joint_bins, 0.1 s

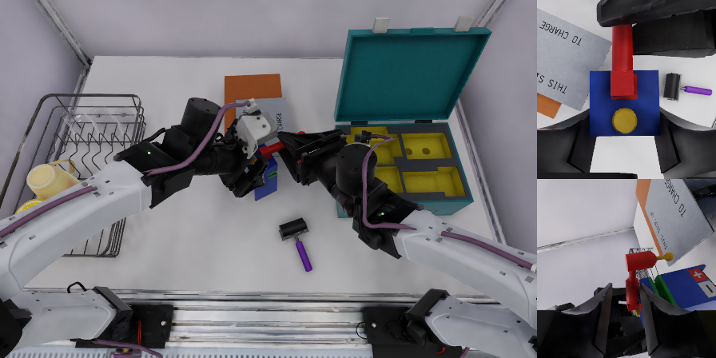R joints 39 77 36 27 10 97, 325 -30 206, 85 47 -25, -26 -5 -96, 34. L joints -36 84 59 -15 21 15, 291 31 153, 36 -70 -62, -88 -48 4, 60. Camera -1 0 728, 43 0 -90, 1 -100 0

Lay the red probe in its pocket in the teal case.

128 128 128 128 128 128 100 128 128 128 128 128 128 119
